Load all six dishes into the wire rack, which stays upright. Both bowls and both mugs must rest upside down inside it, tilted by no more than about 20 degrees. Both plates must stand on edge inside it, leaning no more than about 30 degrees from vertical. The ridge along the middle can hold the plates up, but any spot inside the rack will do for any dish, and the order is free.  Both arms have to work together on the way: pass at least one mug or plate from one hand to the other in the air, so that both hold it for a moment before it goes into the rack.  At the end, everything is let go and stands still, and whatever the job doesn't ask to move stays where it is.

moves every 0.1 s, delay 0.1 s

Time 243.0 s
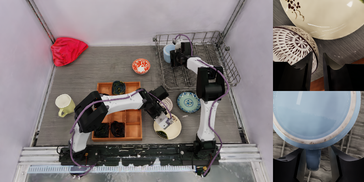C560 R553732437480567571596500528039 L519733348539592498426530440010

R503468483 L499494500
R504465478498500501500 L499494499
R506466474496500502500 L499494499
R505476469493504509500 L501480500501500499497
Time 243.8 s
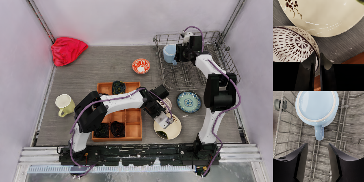C560 R555710427476564573597513521039 L518730347536593497426526439004

R487501471487510528540 L511433493495484475497
R485498473488510529529 L514439495492480469497
R484495474489510529500 L516448498489479466497
R482493475489509529500 L519452509488479464497
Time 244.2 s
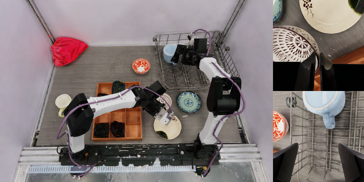C560 R553708420468563570592538508079 L518718343549587498440532427004

R480491478490509530500 L521450519489478462497
R479488481490508530500 L522442527491479460497
R479487482490507530500 L523434530492480457497
R478485483490507530500 L522428533493481455497
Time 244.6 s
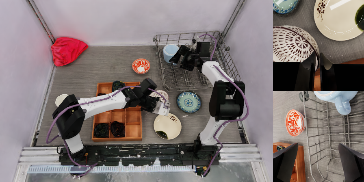C560 R549705413458560568579561495079 L517715346567574501468531411004

R478485483490506530500 L519425536494482455497
R478484482489506530500 L514425538494483455497
R478483483489505530500 L511425540495483456497
R479484482488505529500 L505426541495483456497
